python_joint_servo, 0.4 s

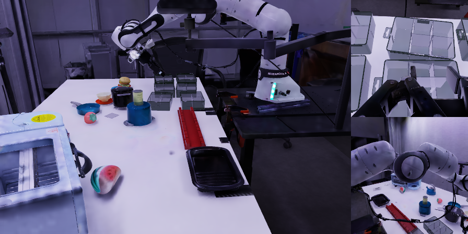R joints -20 66 -8 -51 -12 75 -27, 495 -325 123, -74 -1 -67, -4 100 3, 48. Camera 500 1313 534, -4 -92 -38, -100 5 0
arm.servo_j([-0.351, 1.154, -0.143, -0.899, -0.218, 1.312, -0.479])
arm.gripper.move(0.048)

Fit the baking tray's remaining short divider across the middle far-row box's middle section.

arm.servo_j([-0.363, 1.201, -0.142, -0.845, -0.229, 1.297, -0.503])
arm.gripper.move(0.035)
